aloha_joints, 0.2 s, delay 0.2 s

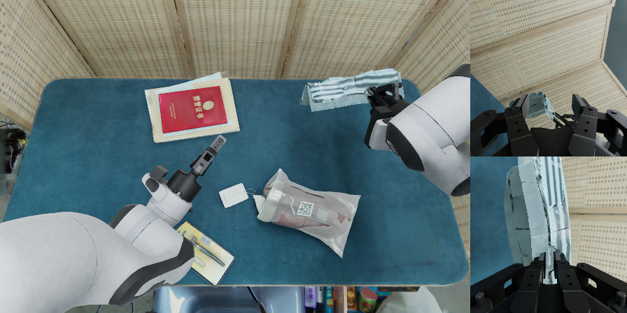R joints -27 17 25 -113 122 168 88, 713 -297 271, 84 21 -50, 48 11 87, 10. L joints -10 11 3 -155 -155 91 57, 543 80 250, 83 -52 20, -33 -17 93, 55. Camera 270 15 871, 36 3 -93, 11 -99 1
[-0.172, 0.189, 0.048, -2.704, -2.713, 1.589, 0.994, 0.65, -0.464, 0.299, 0.441, -1.969, 2.132, 2.939, 1.539, 0.11]

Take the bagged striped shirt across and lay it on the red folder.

[-0.172, 0.186, 0.049, -2.708, -2.719, 1.589, 0.998, 0.65, -0.345, 0.224, 0.480, -2.014, 2.249, 3.010, 1.487, 0.00]
